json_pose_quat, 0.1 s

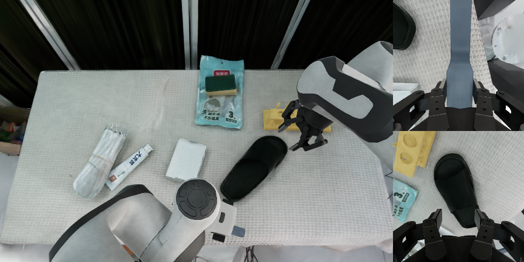R 489 -236 172, -16 30 -94, -87 -49 -1, 51. L 266 12 89, 0 0 -100, -97 23 0, 36. Camera 195 16 882, 38 1 -92, 6 -100 2
{"right": {"position": [0.489, -0.236, 0.172], "rotation": [0.091, -0.850, 0.498, 0.150], "gripper": 0.051}, "left": {"position": [0.266, 0.012, 0.089], "rotation": [0.002, 0.619, -0.785, -0.001], "gripper": 0.036}}

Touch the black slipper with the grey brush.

{"right": {"position": [0.488, -0.237, 0.176], "rotation": [0.087, -0.849, 0.498, 0.151], "gripper": 0.085}, "left": {"position": [0.254, 0.029, 0.073], "rotation": [0.001, 0.619, -0.785, 0.002], "gripper": 0.000}}
